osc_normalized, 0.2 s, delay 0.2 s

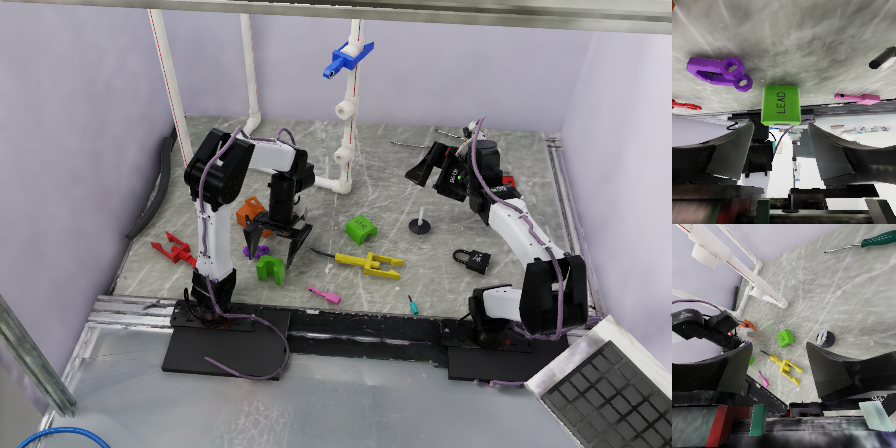R 273 -151 226, 77 54 -35, 27 -77 -58, 87. L 143 197 65, -39 10 -91, -23 -97 0, 87. Camera -740 -45 1165, 67 7 -74, 9 -100 -1

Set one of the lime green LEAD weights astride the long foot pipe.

[0.000, 0.000, 0.000, 0.000, 0.000, 0.000, -1.00, -0.011, 0.006, -0.028, 0.000, 0.000, 0.000, -1.00]
